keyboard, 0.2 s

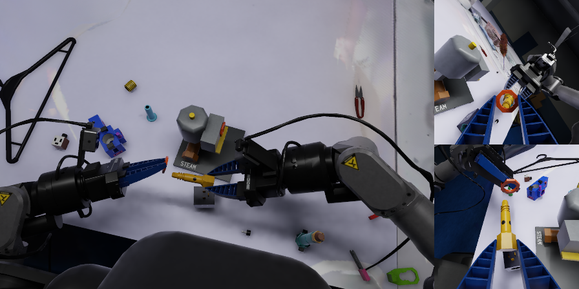R -8 619 159, -88 47 1, 12 21 97, 29. L -118 585 185, 96 3 29, 19 -82 -54, 33. Camera 776, 0 93 37, 100 0 0

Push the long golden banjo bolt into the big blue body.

R> d3 r4 k1 j1 x29 L> d5 s2 l2 x33
